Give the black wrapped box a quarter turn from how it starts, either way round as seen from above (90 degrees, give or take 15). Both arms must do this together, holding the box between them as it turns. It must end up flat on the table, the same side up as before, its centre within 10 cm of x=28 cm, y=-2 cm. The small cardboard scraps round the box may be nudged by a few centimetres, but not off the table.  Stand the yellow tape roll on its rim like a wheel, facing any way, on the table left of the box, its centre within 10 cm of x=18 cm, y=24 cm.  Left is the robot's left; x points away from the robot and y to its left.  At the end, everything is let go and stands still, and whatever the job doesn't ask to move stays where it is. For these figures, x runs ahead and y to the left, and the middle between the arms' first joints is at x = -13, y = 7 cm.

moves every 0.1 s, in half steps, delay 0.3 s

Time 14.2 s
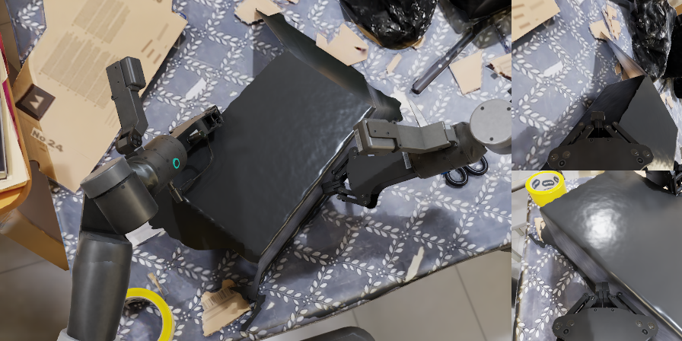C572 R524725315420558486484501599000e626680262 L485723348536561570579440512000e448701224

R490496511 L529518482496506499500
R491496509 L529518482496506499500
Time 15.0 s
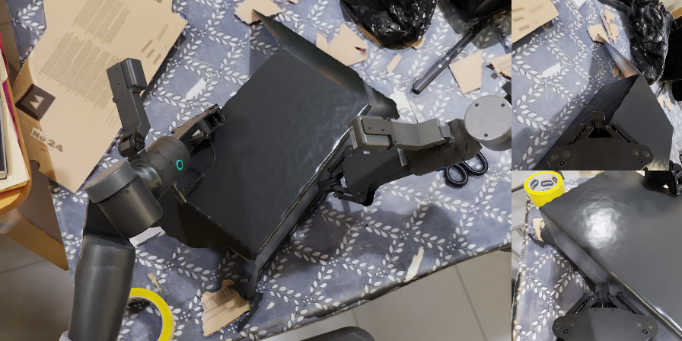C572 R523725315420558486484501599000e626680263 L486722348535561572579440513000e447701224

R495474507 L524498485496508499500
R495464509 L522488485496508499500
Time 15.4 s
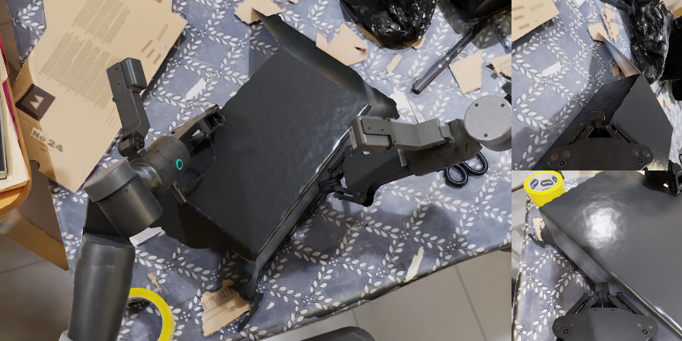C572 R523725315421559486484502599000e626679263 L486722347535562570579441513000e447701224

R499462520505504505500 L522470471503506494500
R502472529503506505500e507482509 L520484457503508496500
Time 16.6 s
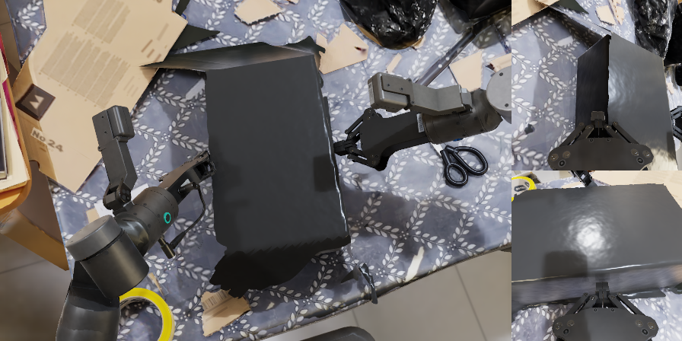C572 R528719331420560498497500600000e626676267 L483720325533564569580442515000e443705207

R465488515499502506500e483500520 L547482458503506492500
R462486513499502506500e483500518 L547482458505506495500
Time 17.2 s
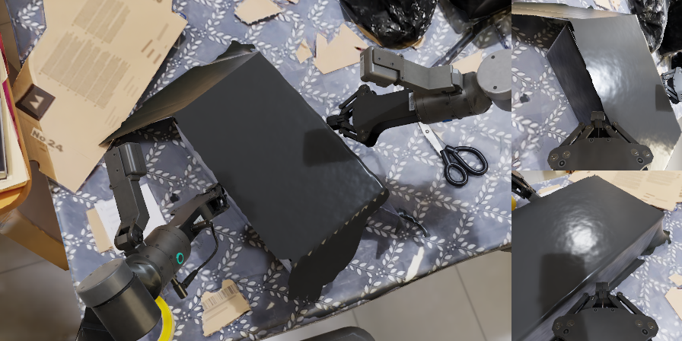C572 R525719341420559506506499600000e622676271 L489719313535564569580442514000e444706197

R471496490499496504500 L533490485503506494500
R474500486499494504500 L528492490503506494500
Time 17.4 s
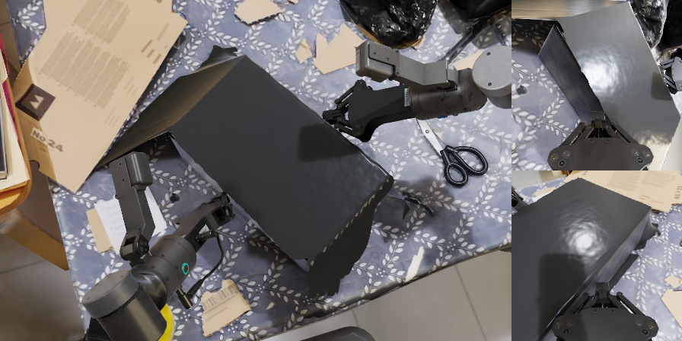C572 R523719342420559507507499600000e621677272 L490720312534564569580442514000e445706195

R476502486497494506500 L525496494503504494500
R476506484497494506500 L525500494503504494500
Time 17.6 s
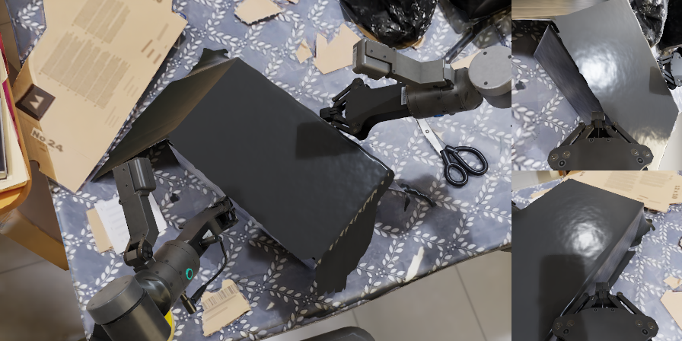C572 R523720343420559507508499600000e620677272 L491720310535564568580442514000e445706193

R476506482497494504500 L523506493503504496500
R477508478497494504500 L521510493501506496500
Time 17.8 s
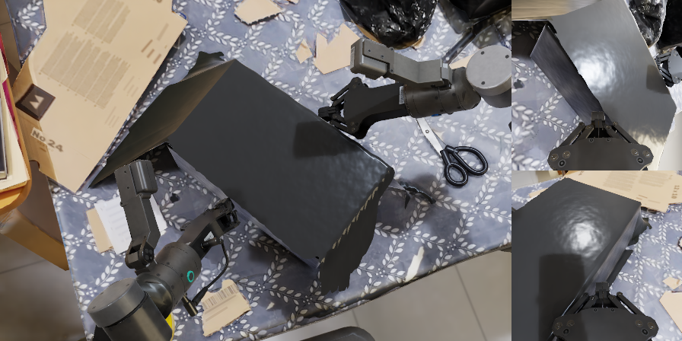C572 R522721343420559508508499600000e620678272 L492720310535563569580441514000e445706193

R475504478497494504500 L520510491499506496500
R475500476497494506500 L517508492
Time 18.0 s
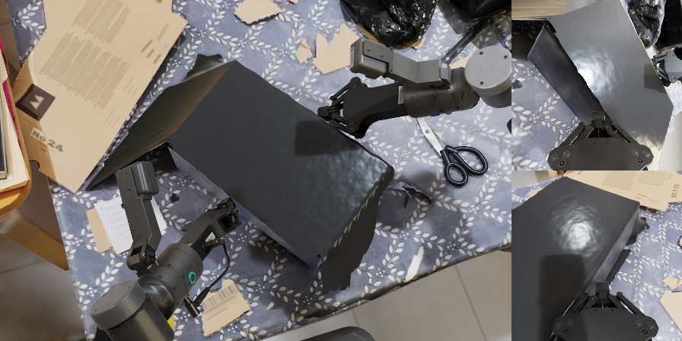C572 R523722344420559508509499600000e619678273 L492720310535562570579441513000e445706192

R475498474497492506500 L517504492
R475498474497492506500 L515502494
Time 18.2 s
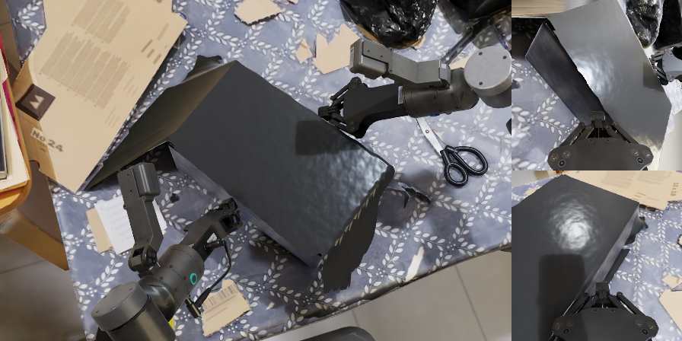C572 R523722344420559508509498600000e619678273 L493721310536562570579440512000e445706192

R477496474497494504500 L515502494
R477496474497494504500 L515502494
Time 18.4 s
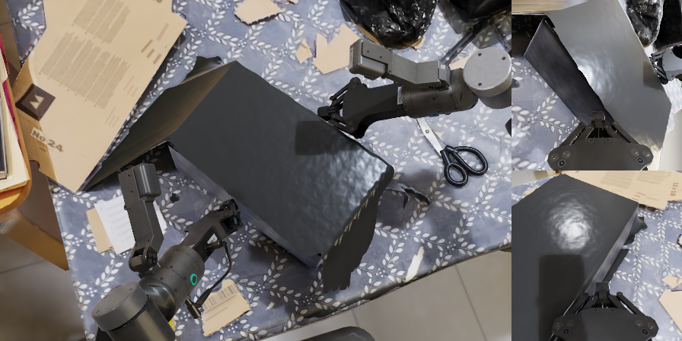C572 R522722344420559508509498600000e619678273 L493721310536562569579440512000e445706192

R477496474497492504500 L515502494
R477496476495492505500 L515502494
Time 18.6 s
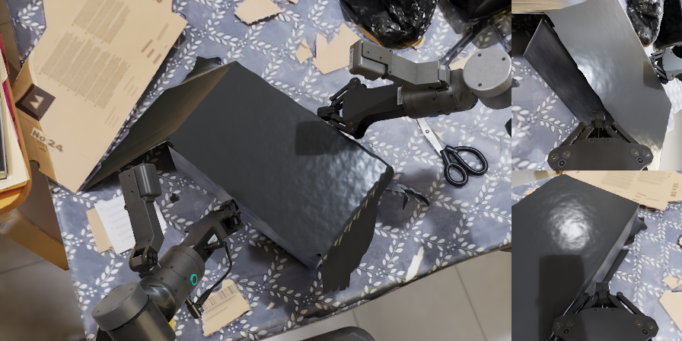C572 R522723344420559508509498600000e619678272 L493722310536562569579440512000e445706192

R477496476495492505500 L515502494
R477496476497494504500 L515502494
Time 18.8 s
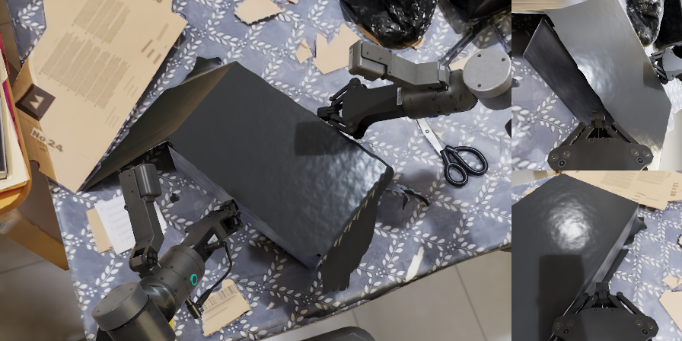C572 R522722344420559509509498600000e619678272 L493722310536562569579440512000e445706192

R477496476497494504500 L515500496
R477496474497494504500 L515500496
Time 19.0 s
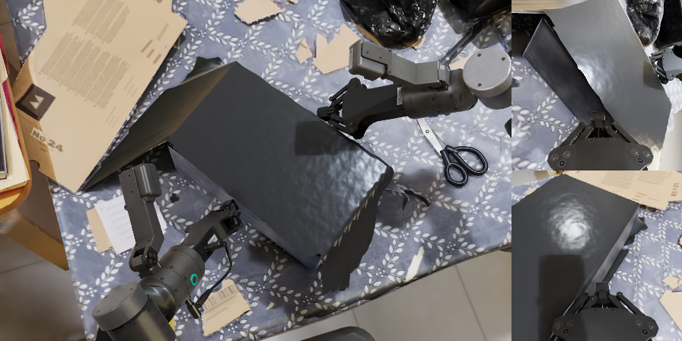C572 R522723344420559508508498600000e619678273 L493722310536562569579440512000e445706192

R477496474497494504500 L515500494
R477496476497492504500 L515500494
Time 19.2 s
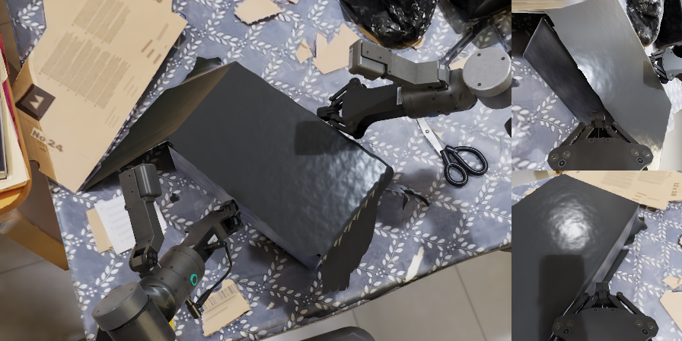C572 R522722344420559508509498600000e619678273 L493722310536562569579440512000e445706192

R477496476497492506500 L515500496
R477496474497492506500 L515500496
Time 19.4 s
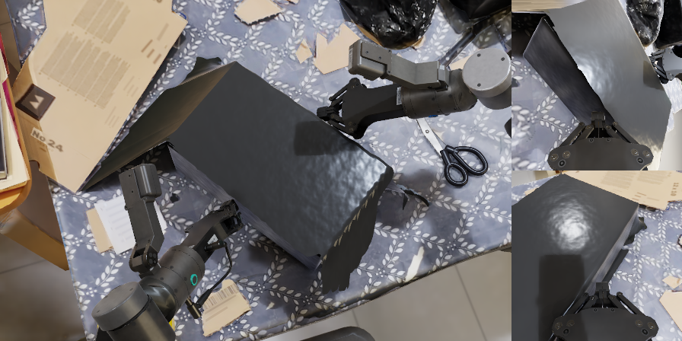C572 R522722344420559509509498600000e619678273 L493722310536562569579440512000e445706192

R479496475497494504500 L515500494
R479496475495494503500 L515500494
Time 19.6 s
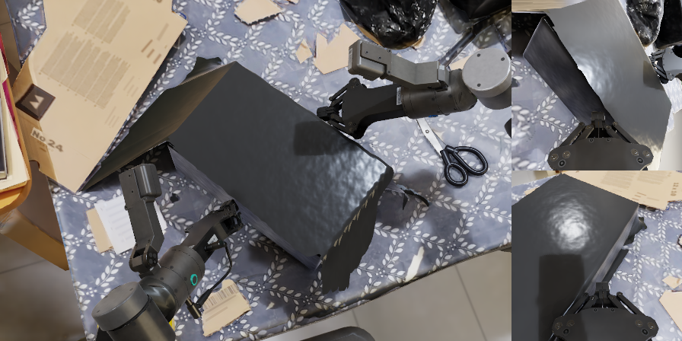C572 R522722344420559508509498600000e619678273 L493722310536562569579440512000e445706192

R477496474495494505500 L515500496
R477496476497492506500 L515500496
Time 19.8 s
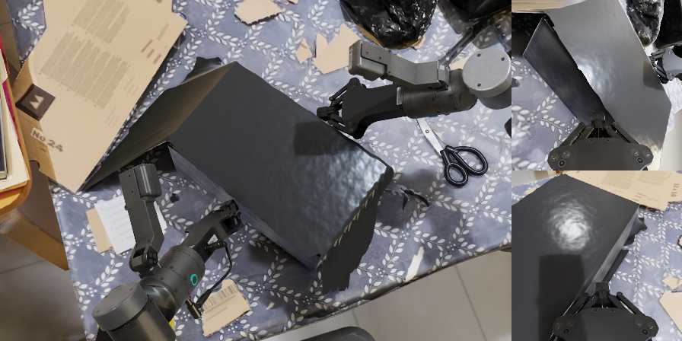C572 R522722344420559508509498600000e619678273 L493722310536562569579440512000e445706192

R486496486497492506500 L503498480
R496498497495494503500 L491494466
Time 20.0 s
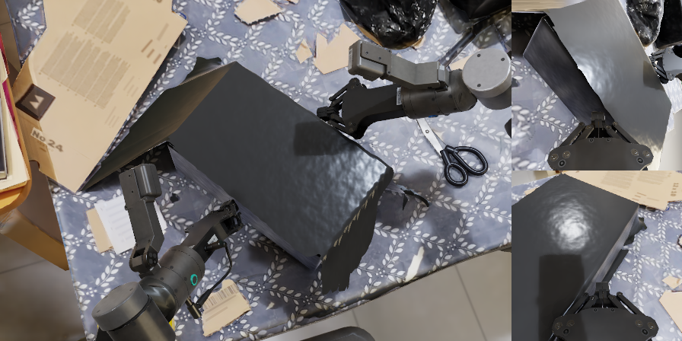C572 R522722344420559508509498600000e619678272 L493722310536562569579440512000e445706192

R510494516 L470492453502508502514
R525488534 L453494451501512508506
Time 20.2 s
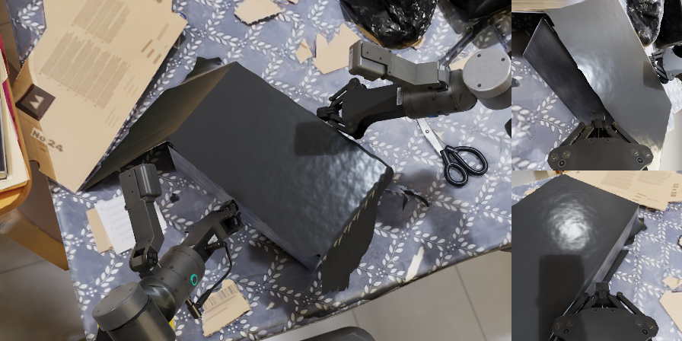C572 R522722344419558507507498600000e618678273 L493722309537562569579440512000e444706190

R526490532 L459498462501510508500
R522472528500500500537 L464500472502516512500
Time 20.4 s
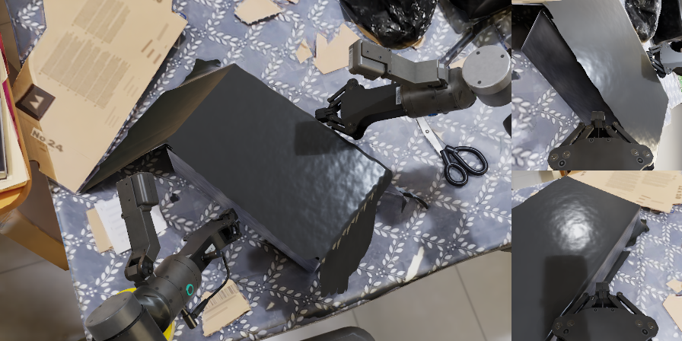C572 R522722344418558504505500600000e617678274 L491721304539562568579439509002e441704186

R522452529500500500537 L464504472502526516505
R518456527502500500528 L468502483502518512506
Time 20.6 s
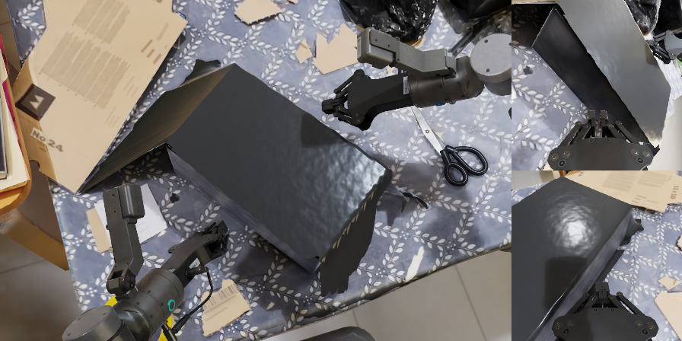C572 R525720348418558505506500600000e617677276 L487720300540563567581442506004e436701183

R517452523502500500540 L467504489502516514507
R517444521500500500537 L470506484502524516505e433446504
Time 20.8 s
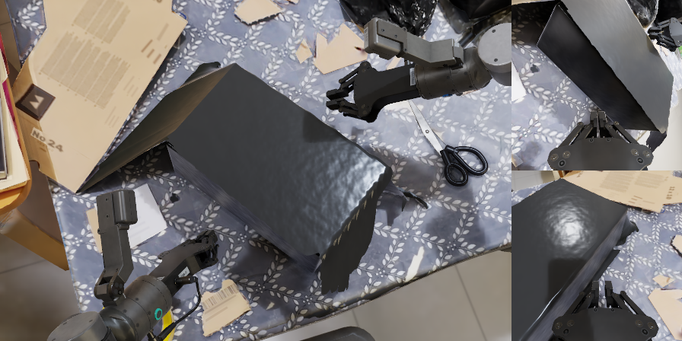C572 R527716351418558504505500600029e617675277 L484721297544565563584446497004e431698181

R515450520500502500524e510466514 L469504489502518512500e434444507
R506478511500502500507e511474508 L468508485502520516505
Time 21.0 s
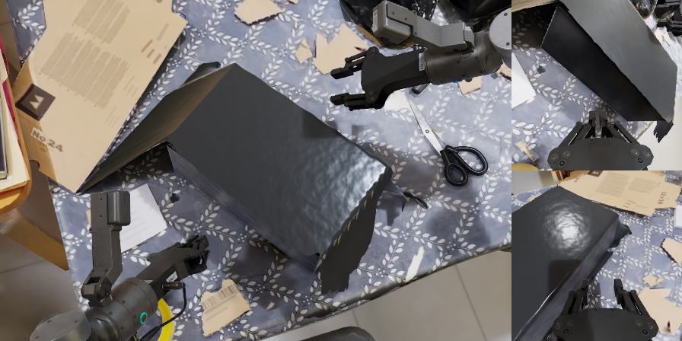C572 R529712352418557504505500600048e617673279 L482721295545566560586450491008e426694181

R504502503 L467510479501528518505
R500504498 L461508478501532520508e440428509
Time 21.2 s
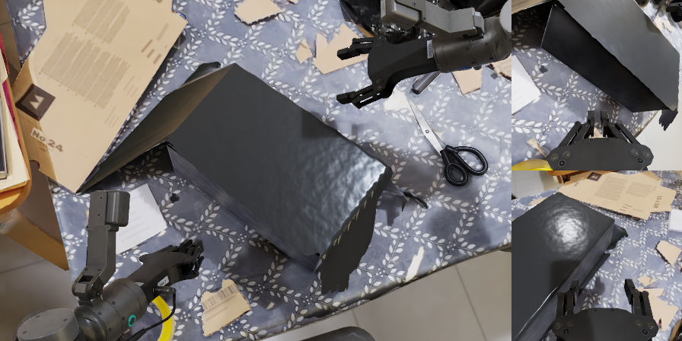C572 R530706355418557504505500600071e617671280 L478721294546567558587454485011e420689182

L459508478501532520505e442422512
L457508480503530521507
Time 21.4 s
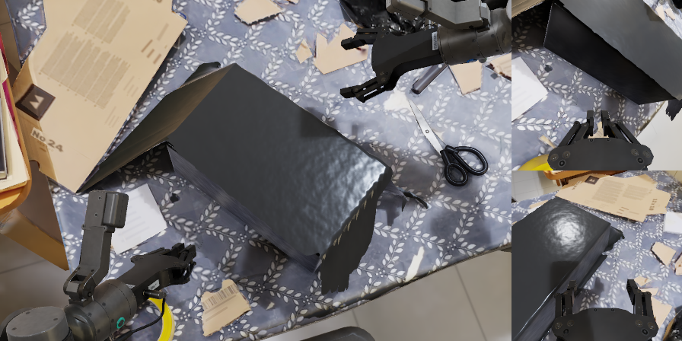C572 R530706355418558505506500600072e618669280 L476722292548570553588459475014e415684182

L458510480503530521505
Re508484503 L459510478503530521508
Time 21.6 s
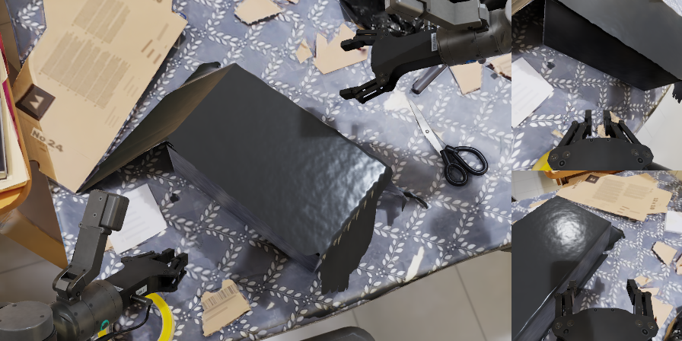C572 R530706355418558505506500600072e618669280 L472723289549573548587466464019e410677183

Re510482503 L461508478501530520506
L461508478501532520508
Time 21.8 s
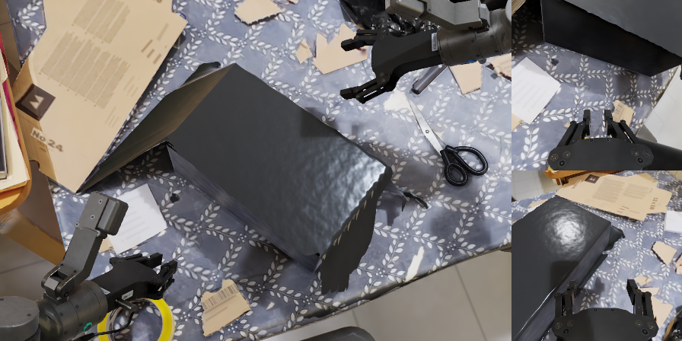C572 R530706355418558505506500600072e618668280 L468724287549576543584472454023e406670184

L460506480503532519505
L460506480503530519507
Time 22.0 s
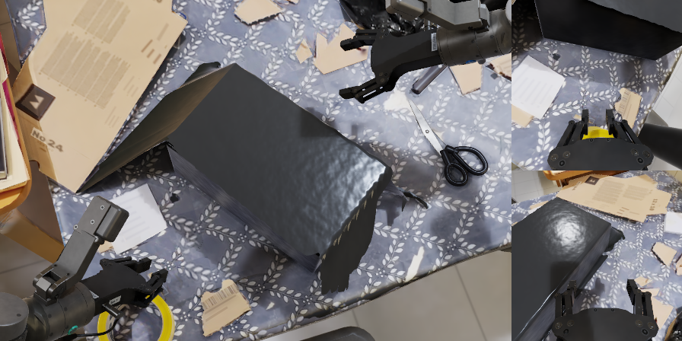C572 R531706355418558505506500600072e619667281 L464725285548579538580479444028e404666185

L460506480501530518505
L464506481501528518508
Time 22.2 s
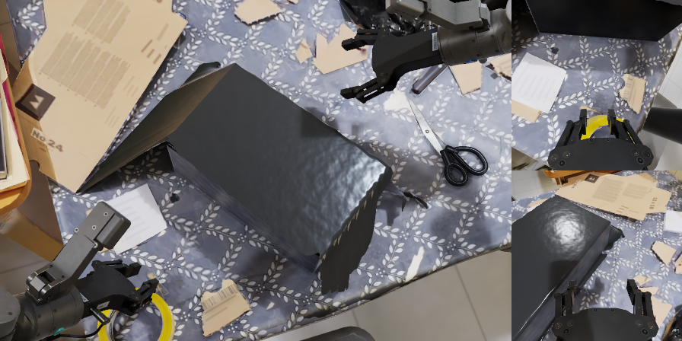C572 R531706355418558505506500600072e619667281 L460726282547582533574485434032e402662185

L470504485502522514505
Re506484503 L478504487501518510500
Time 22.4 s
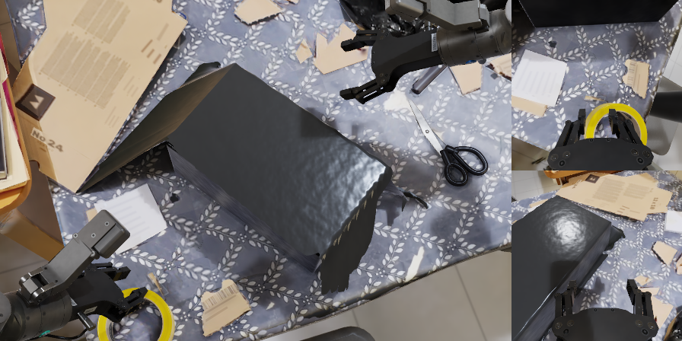C572 R530706355418558504505500600072e619667281 L456726280545585529566490426036e401659186

Re508484503 L485502494501510506500
R504502501 L489502494501508506505
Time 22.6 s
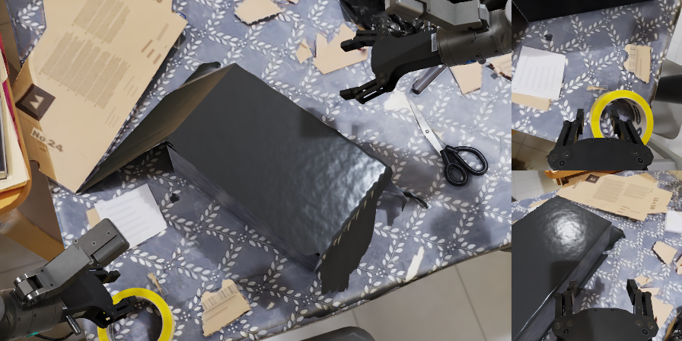C572 R530706355418558505506500600072e619666281 L453727278542587525560494420040e401657186

L487502492501510506505
L489502492501510506500
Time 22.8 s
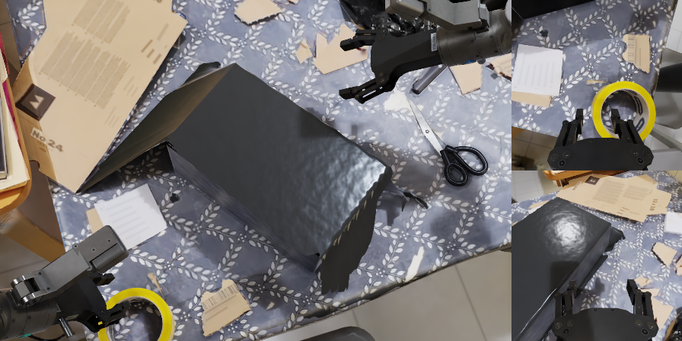C572 R531706355418558505506500600072e620665281 L452727278541588524557496418040e400656186

L487504494501510508500
L489502492499510506500
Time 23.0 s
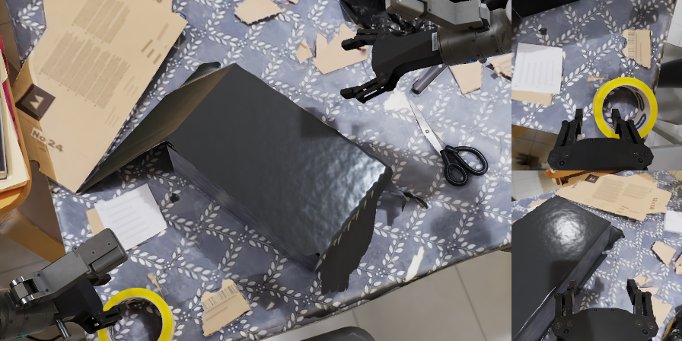C572 R531706355418558505506500600072e620665281 L451727277540589523554498416044e400656186

L489502492499510506500
L490502497501506504500
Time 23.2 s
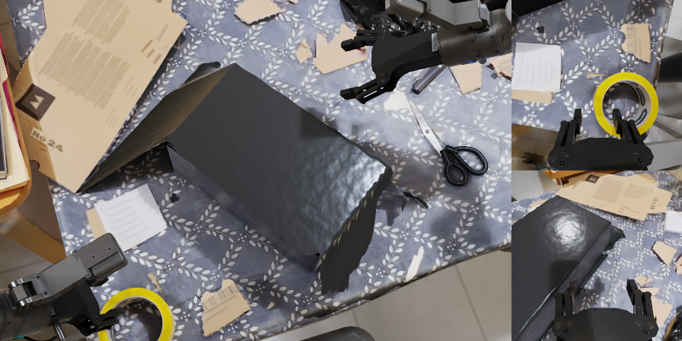C572 R530706355418558504505500600072e620665281 L449728276538590522550500414045e400655186

Re504490503
Re504490503
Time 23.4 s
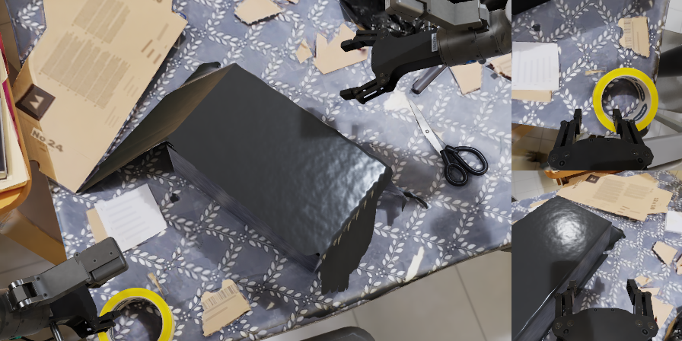C572 R530706355418558505505500600072e620665281 L448728275537591520547500412045e400655186

hold
hold
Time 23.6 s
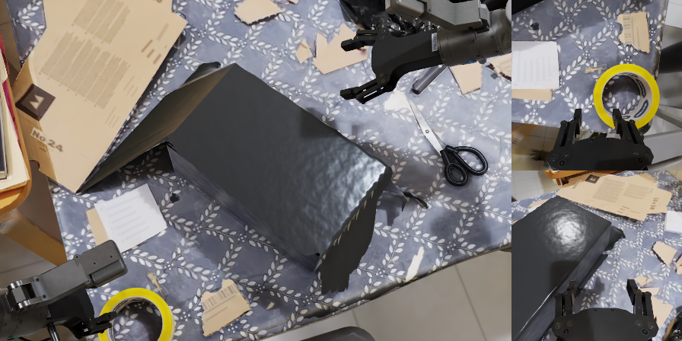C572 R530706355418557505506500600072e620664281 L448728275537591521547501412045e400655186

hold
hold
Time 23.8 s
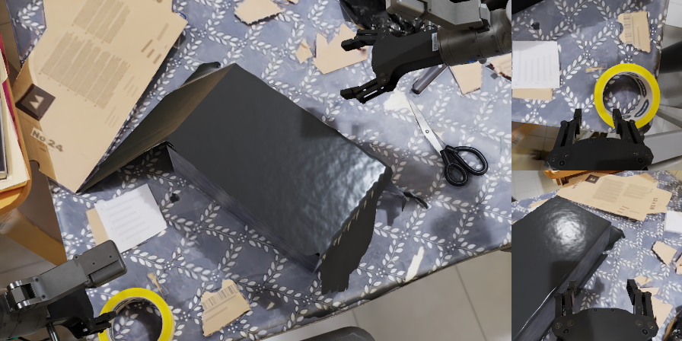C572 R531706355418558505506500600072e620664281 L448728275537591521547501412045e400655186

hold
hold
hold
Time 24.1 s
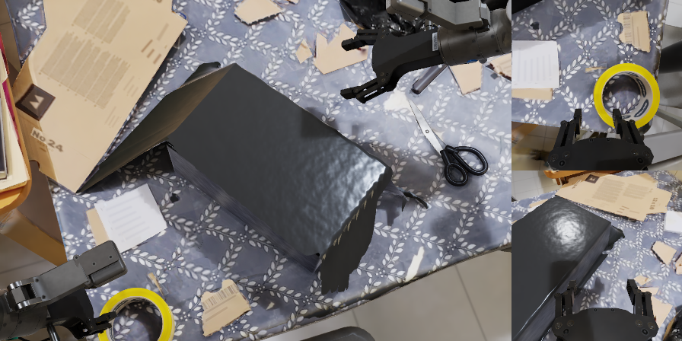C572 R531706355418558505506500600072e620664281 L448728275537591520547501412045e400655186

L504504501
L506510501
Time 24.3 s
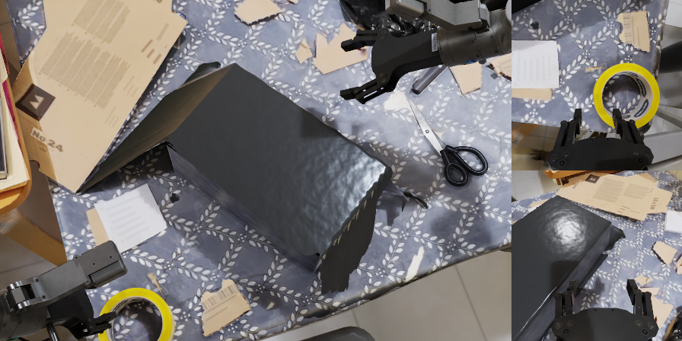C572 R531706355418558505506500600072e620664281 L448728275537591520547501412045e400655186

L508514501
L508514501
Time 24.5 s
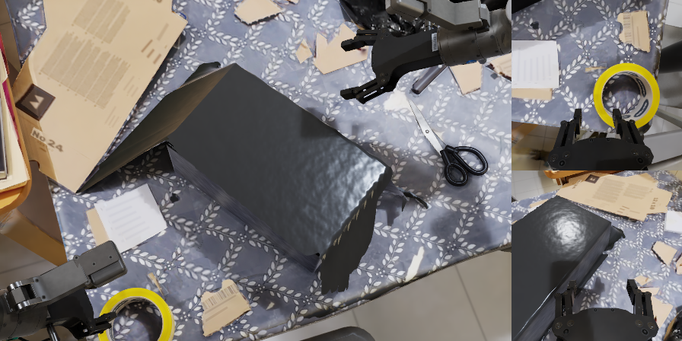C572 R531706355418558505506500600072e620663281 L448728275537591521547501412045e400655186

L504510501
L504512501
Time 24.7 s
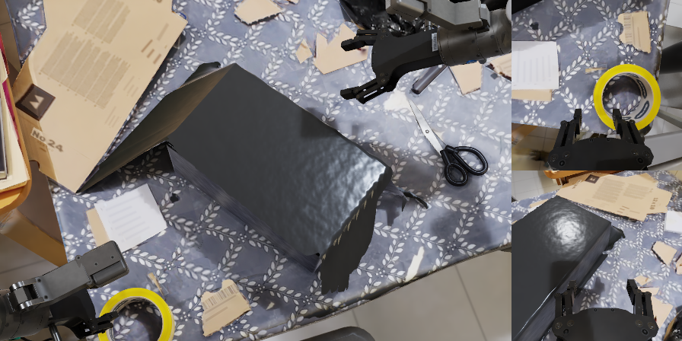C572 R531706355418558505506500600072e620663281 L448729275537591521547501411045e400656187

L506514503
L508514501
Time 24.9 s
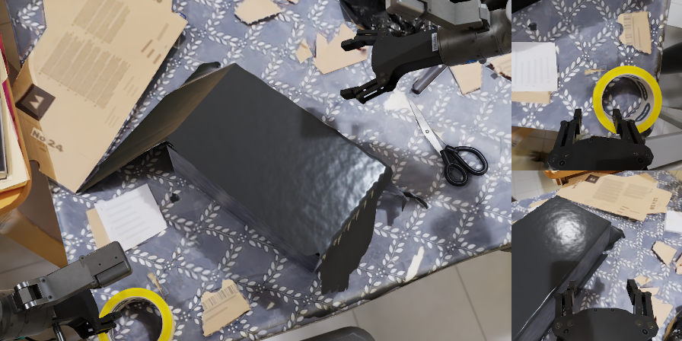C572 R531706355418558505506500600072e620663281 L449730276537591520547501411045e400656187

L506514501
L506516501
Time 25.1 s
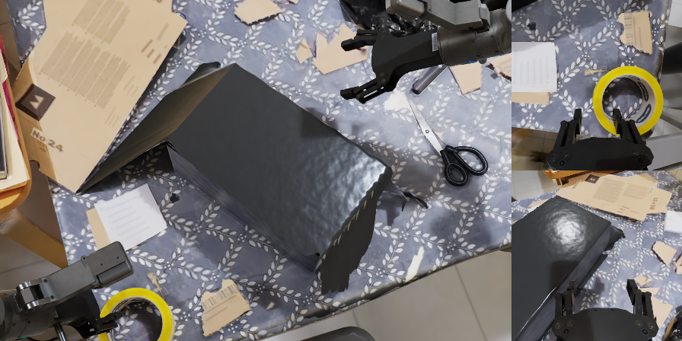C572 R531706355418558505506500600072e620663281 L450731276537591521547501411045e400657187

L508516503
L508516501498500500486
